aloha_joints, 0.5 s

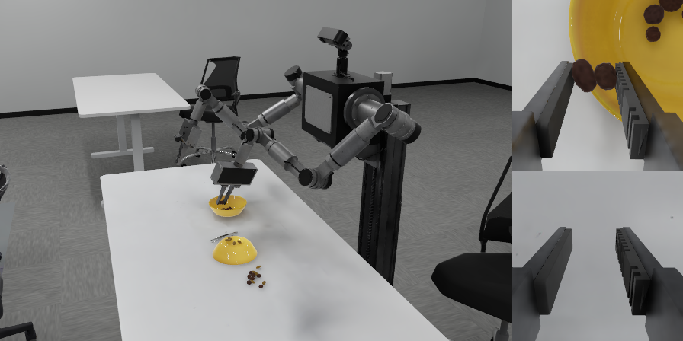R joints 145 -76 -89 -82 12 113 -3, 547 -388 153, 42 0 -91, -1 -100 0, 24. L joints -124 -116 155 -72 -10 86 7, 446 -79 78, 30 -29 -91, -94 -24 -23, 23. Camera 940 1680 869, -32 -88 -34, -94 34 0
[-2.159, -2.026, 2.700, -1.257, -0.171, 1.506, 0.116, 0.24, 2.536, -1.322, -1.546, -1.424, 0.215, 1.968, -0.057, 0.27]

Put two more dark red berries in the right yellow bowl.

[-2.151, -2.055, 2.852, -1.234, -0.223, 1.448, 0.033, 0.18, 2.536, -1.322, -1.546, -1.424, 0.215, 1.968, -0.057, 0.27]
